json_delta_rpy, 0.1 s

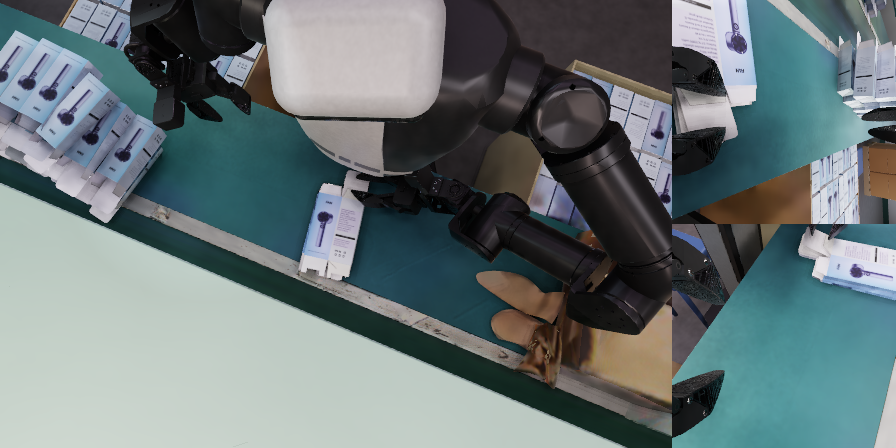R 25 -304 129, -5 37 -93, 40 -84 -36, 70. L 45 7 45, 5 -86 -50, -100 -2 -5, 32. Camera 322 58 1015, -17 -6 -98, -38 93 0

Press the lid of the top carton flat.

{"left": {"position": {"x": 0.3, "y": 0.2, "z": -4.2}, "grip": 0.37}}
